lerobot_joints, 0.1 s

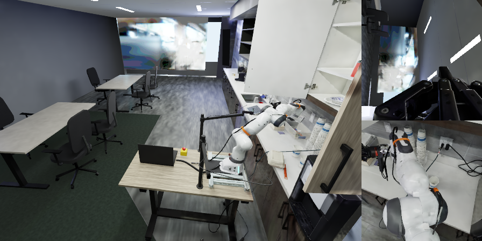R joints 15 40 28 -78 82 88 -30, 409 610 494, -66 73 19, 7 -19 98, 0. Camera -340 -1300 1191, -13 88 -46, 99 15 0
{"j1.pos": 14.8, "j2.pos": 40.5, "j3.pos": 28.1, "j4.pos": -78.5, "j5.pos": 81.5, "j6.pos": 88.1, "j7.pos": -30.0, "grip.pos": 0}

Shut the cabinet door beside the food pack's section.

{"j1.pos": 14.7, "j2.pos": 49.4, "j3.pos": 32.2, "j4.pos": -72.3, "j5.pos": 87.8, "j6.pos": 83.0, "j7.pos": -23.7, "grip.pos": 0}
